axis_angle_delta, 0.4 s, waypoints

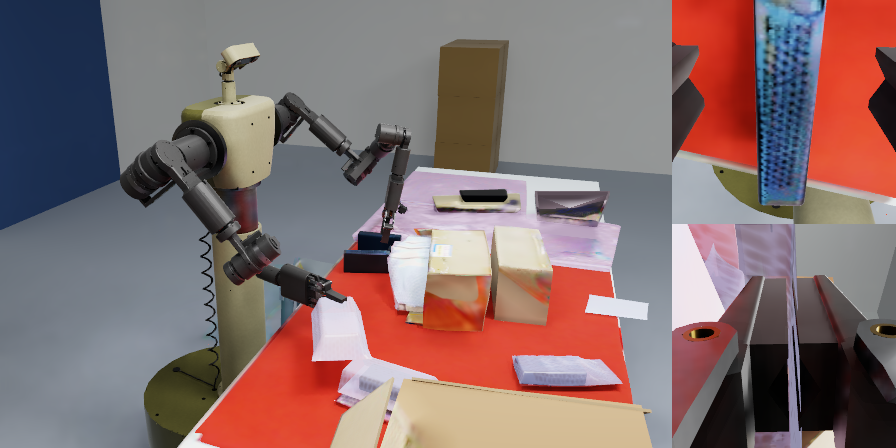R 441 -258 133, 93 -36 0, 0 0 100, 2. L 415 245 128, -17 -6 -98, 32 -95 0, 58. Camera 949 -1675 896, -32 88 -34, 94 34 0

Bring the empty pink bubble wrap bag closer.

right position: 0.6 5.3 0.0; rotation: -0.01 0.00 1.00 26.1; gripper: 0.0
left position: 0.0 0.0 0.0; rotation: 0.43 0.06 -0.90 0.1; gripper: 6.0
